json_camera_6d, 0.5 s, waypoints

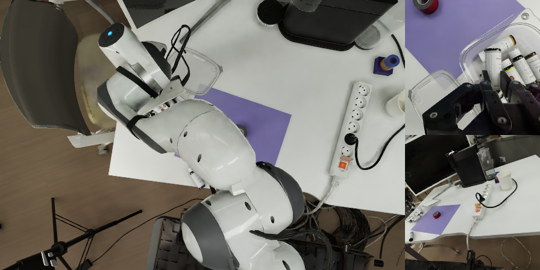R -97 -103 1073, 30 35 89, -89 44 13, 22. Camera 1159, -1 -10 -99
{"arm": {"position": [-0.097, -0.103, 1.073], "rotation": [0.350, 0.826, -0.441, -0.886, 0.445, 0.131], "gripper": 0.022}}

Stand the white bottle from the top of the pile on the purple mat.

{"arm": {"position": [-0.088, -0.097, 1.058], "rotation": [0.558, 0.781, -0.280, -0.820, 0.572, -0.037], "gripper": 0.000}}
